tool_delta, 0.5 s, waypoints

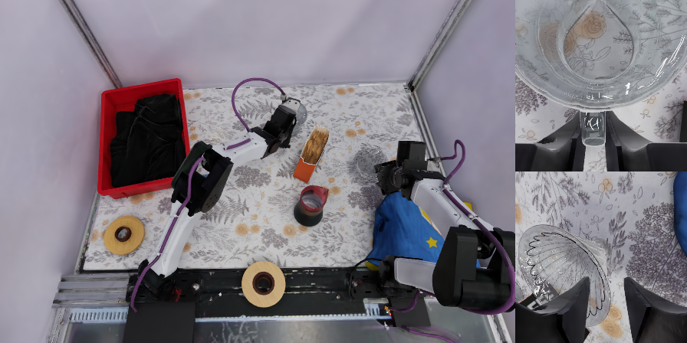R 355 817 419, 20 83 53, 27 47 -84, 36. L 72 860 605, 30 64 71, 92 0 -39, 15. Camera 892, -2 88 48, 100 2 0

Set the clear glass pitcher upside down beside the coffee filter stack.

R500500500500500500464 L500500500500500500539
